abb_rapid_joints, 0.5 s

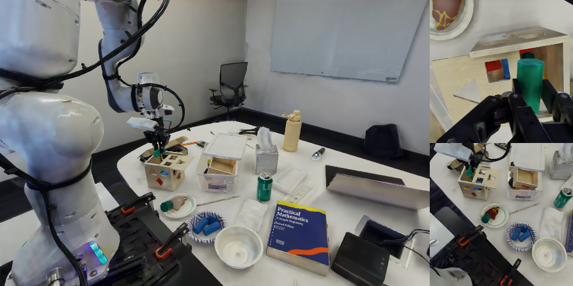R joints 24 23 13 -135 -13 158 28, 395 326 199, 0 1 -100, -33 94 1, 28. Camera -16 -470 649, 63 65 -44, 71 -70 -2
MoveAbsJ [24.3,22.8,13.3,-135.1,-13.3,157.9,28.3], vmax, fine, tool0;
g_MoveTo 28.4;

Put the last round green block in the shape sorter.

MoveAbsJ [26.8,32.1,13.3,-123.4,-16.7,154.2,23.1], vmax, fine, tool0;
g_MoveTo 0.0;
